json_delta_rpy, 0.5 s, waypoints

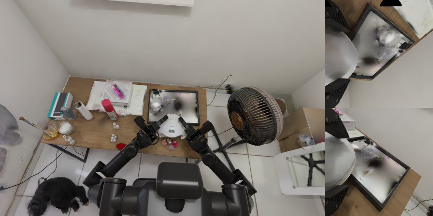R 470 -83 143, 74 28 -61, -37 -60 -71, 108. L 479 61 142, 68 -40 -62, 27 -65 71, 108. Camera 32 58 1183, 46 1 -89, 5 -100 2

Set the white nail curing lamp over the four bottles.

{"right": {"position": {"x": -70.5, "y": 21.4, "z": -18.9}, "rotation": {"roll": 1.8, "pitch": 0.0, "yaw": 2.8}, "grip": 0.94}, "left": {"position": {"x": -75.2, "y": -8.9, "z": -18.8}, "rotation": {"roll": -1.6, "pitch": 0.3, "yaw": -0.8}, "grip": 0.95}}
